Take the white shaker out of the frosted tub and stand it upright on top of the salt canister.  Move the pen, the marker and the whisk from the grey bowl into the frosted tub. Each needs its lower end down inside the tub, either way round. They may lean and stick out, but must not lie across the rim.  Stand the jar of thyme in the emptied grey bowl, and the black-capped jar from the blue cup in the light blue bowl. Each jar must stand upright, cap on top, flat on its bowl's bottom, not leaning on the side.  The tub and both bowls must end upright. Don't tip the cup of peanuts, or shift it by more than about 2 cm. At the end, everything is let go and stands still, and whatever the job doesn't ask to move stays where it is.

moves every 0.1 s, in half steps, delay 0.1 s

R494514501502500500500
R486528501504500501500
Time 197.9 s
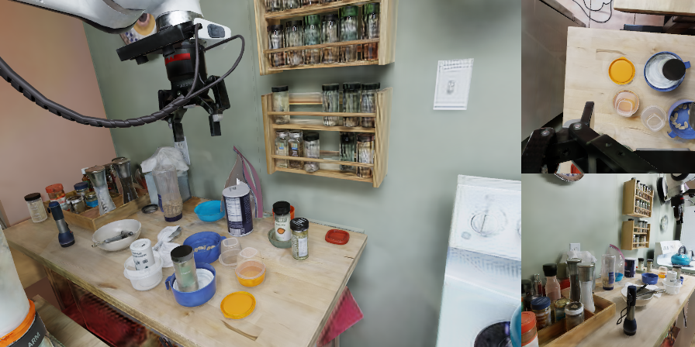C520 R470534396504597477413515546084e376467336

R475554506510500500500
R464572508514500499500
R464562506514500499500
R459566503517502497500
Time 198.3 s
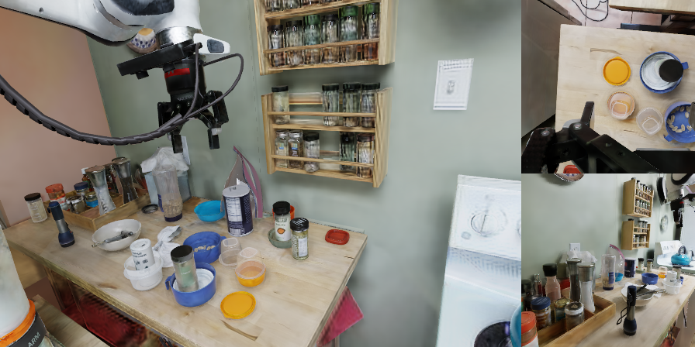C520 R468543397503598479412513545084e374467334

R456568506521502498500
R452578508523502498500
R448584507523502498500
R446586506523502498500
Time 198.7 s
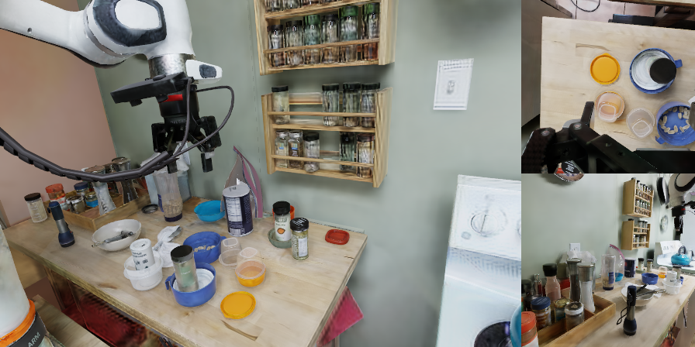C520 R463552397503599485412510546084e372468330

R444588508523502498500
R456560506519502497500
R460560509519502497500
R461564511519502497500
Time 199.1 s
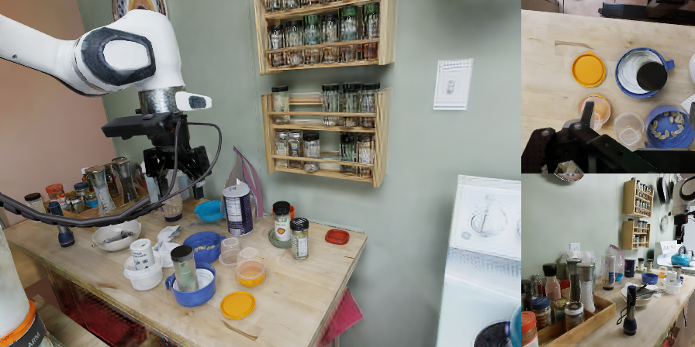C520 R457566397504600492412507546084e368470326

R461572513521502498500
R468556510516502499500
R472550511516502499500
R479542513514502499500
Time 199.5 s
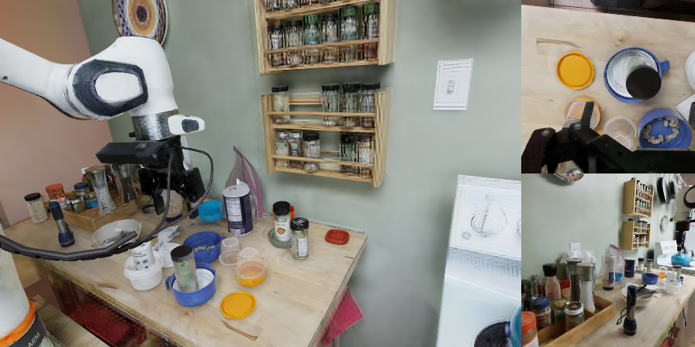C520 R453576398504600498411504546084e367472323

R483540513514502499500
R486536512514502501500
R488530512512502500500
R490518510510502500500
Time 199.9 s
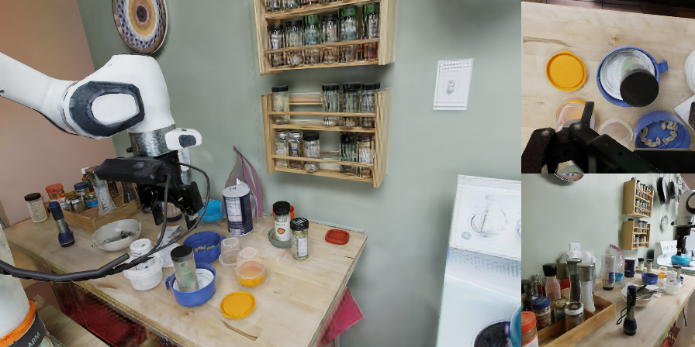C520 R451582398504600502412503547084e367472323

R494514511510502500500
R496514511508502499500
R496516511510502500500
R496518511508500499500
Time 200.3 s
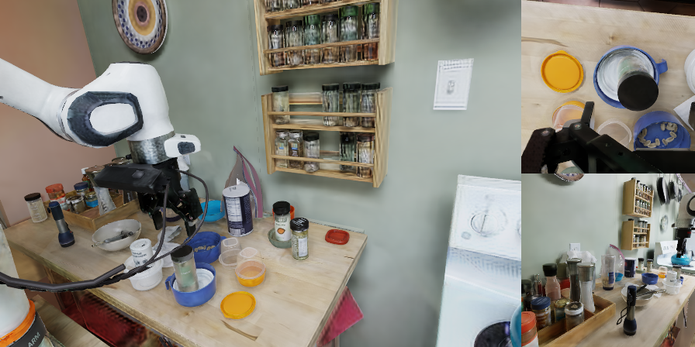C520 R451584399504600504412502547084e367472322

R496518511508500501500
R498514512508500501500
R500508510506500501500
R500504510
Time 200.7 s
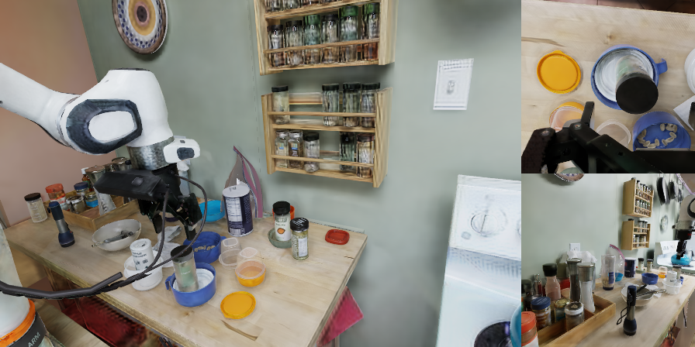C520 R450586399504600506412501548084e367472322

R500502510
R500502510
R500502510
R499502508
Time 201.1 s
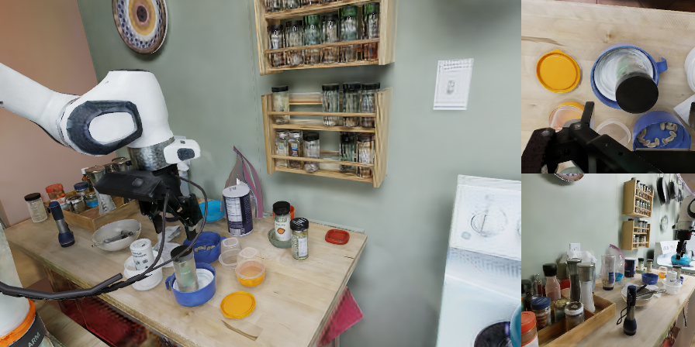C520 R450587399504600507412501548084e368472322

R499502506
hold
hold
hold
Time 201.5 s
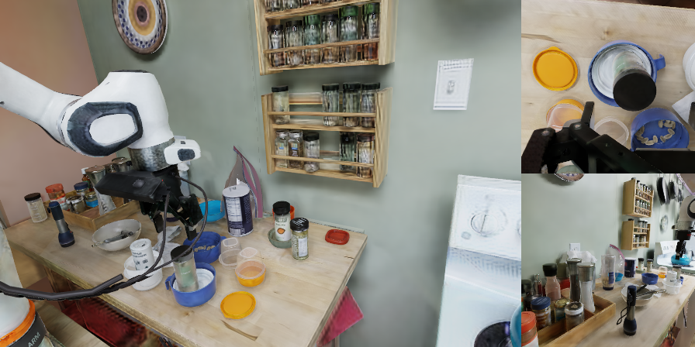C520 R450587400504600508412500548084e368472322

hold
R500516500
R502532502
R502548502
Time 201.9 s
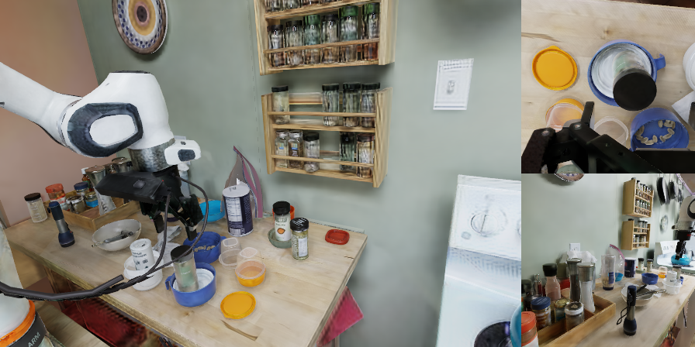C520 R450588400504600509412500548084e369471323

R502554502
R502552502
R504544503
R504532503
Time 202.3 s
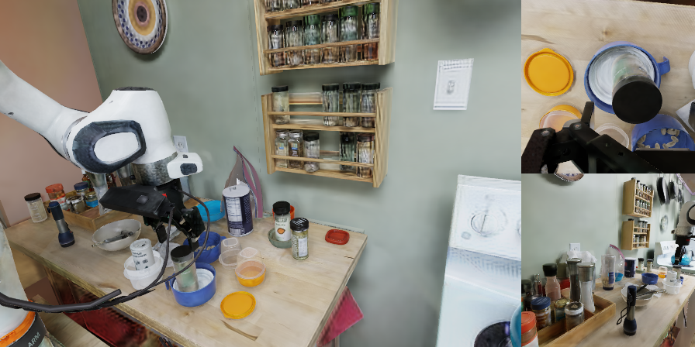C520 R450596401504600509412499548084e373469327

R504526503
R504520503
R504520501
R502520500
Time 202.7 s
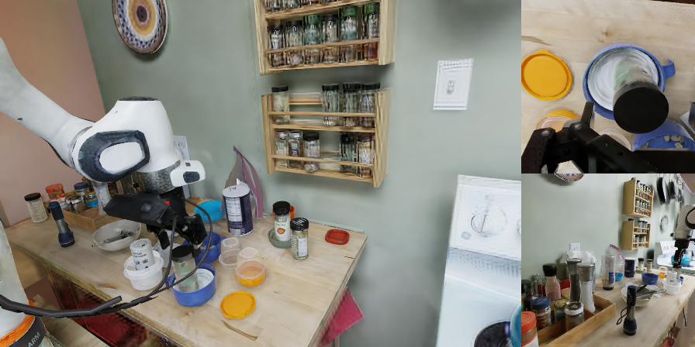C520 R451599401504600508412500548084e376468331

R502520500
R500516502
R500510502
R500506502
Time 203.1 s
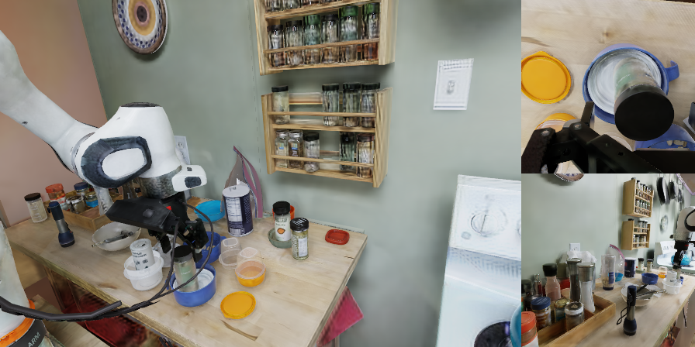C520 R451601401504600508412500548084e378467333

hold
hold
hold
hold
R500500500500500500460
